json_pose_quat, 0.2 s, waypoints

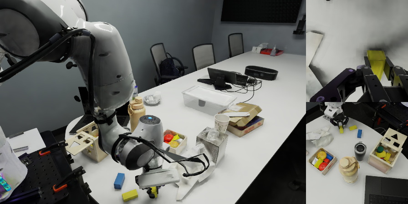R 423 -251 25, 0 0 -100, -87 50 -1, 27. Camera 116 -632 675, 57 69 -45, 76 -65 -2
{"arm": {"position": [0.423, -0.251, 0.025], "rotation": [0.001, -0.499, 0.866, -0.003], "gripper": 0.027}}

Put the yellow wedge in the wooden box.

{"arm": {"position": [0.409, -0.209, 0.092], "rotation": [-0.001, -0.500, 0.866, 0.000], "gripper": 0.000}}
